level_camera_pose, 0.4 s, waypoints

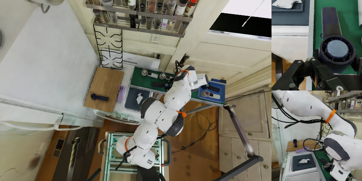R 266 1025 375, -62 77 12, 22 2 97, 56. Camera 1152, -1 95 31, 100 1 0
R566756344438577512522502597056

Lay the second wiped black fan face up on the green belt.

R569762347427567516523501597016
